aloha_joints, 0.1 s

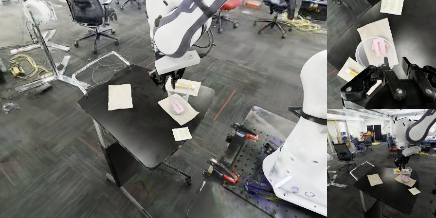R joints 47 5 -47 -139 -2 140 35, 473 -14 137, -6 -7 -100, 57 82 -9, 29. Camera 147 475 624, 40 -56 -72, -81 -58 0
[0.818, 0.083, -0.819, -2.434, -0.042, 2.448, 0.619, 0.35]

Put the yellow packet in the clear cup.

[0.820, 0.054, -0.813, -2.427, -0.040, 2.387, 0.531, 0.35]
